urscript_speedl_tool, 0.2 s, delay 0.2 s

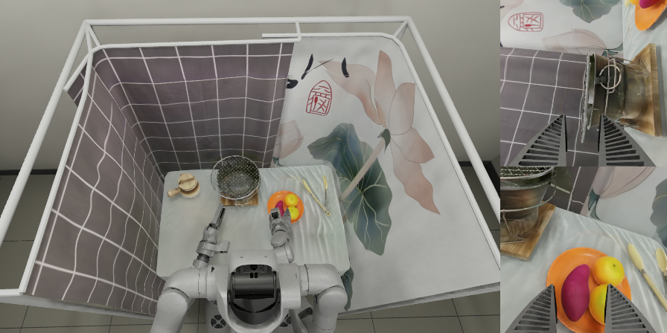R 159 1416 533, 9 71 70, 94 -29 17, 72. L -134 1342 524, 28 0 96, 7 100 -2, 48. Camera 1517, 0 87 49, 100 0 0

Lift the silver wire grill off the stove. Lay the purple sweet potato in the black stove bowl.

speedl(in_tool([0.003, -0.007, 0.004, 0.01, 0.00, 0.01]), a=5) # right
rq_move(102) # right
speedl(in_tool([0.002, 0.003, 0.006, 0.00, 0.03, 0.06]), a=5) # left
rq_move(152) # left
